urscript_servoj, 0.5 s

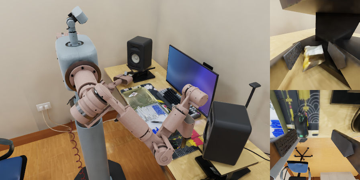R joints -53 65 89 -103 30 139 9, 418 -419 134, -2 -1 -100, 1 -100 1, 82. L joints -85 -75 141 -81 75 86 -114, 494 512 30, 76 63 -16, 64 -77 2, 63. Camera -72 -994 953, 31 76 -56, 93 -38 0
servoj([-0.9308, 1.1347, 1.5495, -1.7998, 0.5287, 2.4201, 0.1488]) # right
rq_move(1) # right
servoj([-1.4857, -1.3007, 2.4693, -1.4204, 1.3147, 1.5082, -1.9927]) # left
rq_move(59) # left

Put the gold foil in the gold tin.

servoj([-0.9248, 1.1336, 1.5487, -1.7908, 0.5275, 2.4179, 0.1452]) # right
servoj([-1.4867, -1.2992, 2.4677, -1.4126, 1.3136, 1.5130, -1.9950]) # left
rq_move(166) # left
